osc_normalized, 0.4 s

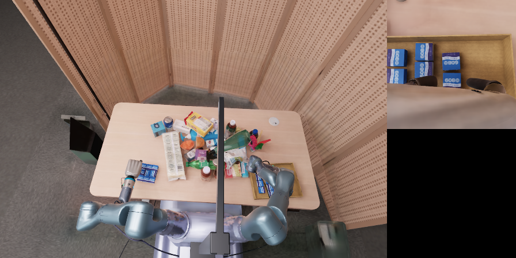R 354 -464 71, 47 5 -88, 11 -99 0, 43, tips -28 92 115, -46 131 134, -46 75 91, -54 66 71, -70 68 55. L 318 395 73, 20 -2 -98, 98 -9 20, 33, tips -5 94 118, 12 125 139, 18 75 88, 38 80 89, 57 85 83. Camera -96 35 1308, 51 3 -86, 7 -100 1

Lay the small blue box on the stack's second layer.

[-0.002, 0.001, -0.006, -0.003, -0.005, -0.003, 0.00, 0.000, 0.000, 0.000, 0.000, 0.000, 0.000, 0.000, 0.000, 0.000, 0.000, 0.000, 0.000, 0.000, 0.000, 0.000, -0.003, 0.004, -0.006, 0.005, 0.004, -0.001, 0.76, 0.000, 0.000, 0.000, 0.000, 0.000, 0.000, 0.000, 0.000, 0.000, 0.000, 0.000, 0.000, 0.000, 0.000, 0.000]
